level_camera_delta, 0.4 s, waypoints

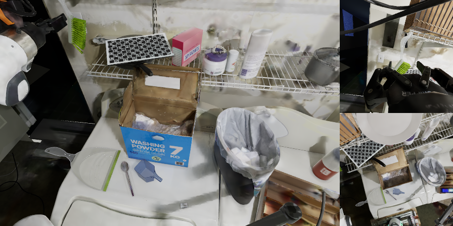R -392 261 686, 13 0 99, 97 -23 -12, 86. Camera 829, 0 73 69, 100 0 0

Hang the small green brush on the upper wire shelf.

done
